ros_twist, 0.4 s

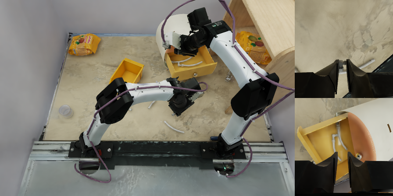R 406 -124 234, 40 41 -82, 90 -2 43, 22. L 183 -109 44, 11 -31 -94, -82 -57 9, 18. Camera -168 31 879, 46 1 -89, 1 -100 -1

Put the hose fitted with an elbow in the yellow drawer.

right_twist: {linear: {x: 0.000, y: 0.000, z: 0.000}, angular: {x: 0.00, y: 0.00, z: 0.00}}
right_gripper: {position: 0.022}
left_twist: {linear: {x: -0.042, y: 0.205, z: 0.139}, angular: {x: -0.38, y: 0.79, z: 1.13}}
left_gripper: {position: 0.000}
